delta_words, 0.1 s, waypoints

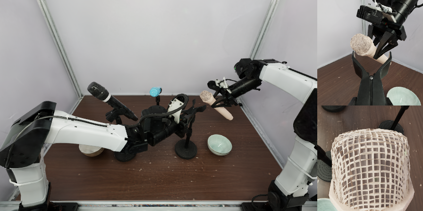R 252 422 543, -67 73 14, 7 -13 99, 34. L 115 390 427, 75 8 66, 66 1 -75, 29. Camera 645, 0 63 78, 100 0 0

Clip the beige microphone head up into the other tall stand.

R left 30 up 70 near 10 tipaway 5 ccw 1 tipleft 17 close 34 L right 0 tipaway 0 close 29
